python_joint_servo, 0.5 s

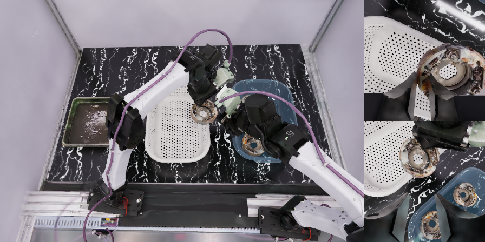R joints 45 66 59 -25 -3 -18, 251 -56 252, 58 64 -52, 81 -53 24, 41. L joints -37 120 117 -68 5 20, 355 37 169, 20 -26 -94, -84 -54 -3, 18. Camera -161 -2 973, 47 10 -88, 13 -99 -4
right.servo_j([0.779, 1.145, 1.035, -0.431, -0.049, -0.308])
right.gripper.move(0.041)
left.servo_j([-0.646, 2.091, 2.038, -1.193, 0.091, 0.342])
left.gripper.move(0.018)

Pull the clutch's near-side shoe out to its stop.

right.servo_j([0.895, 1.296, 1.041, -0.234, 0.061, -0.219])
left.servo_j([-0.649, 2.088, 2.145, -1.267, 0.181, 0.435])
left.gripper.move(0.000)
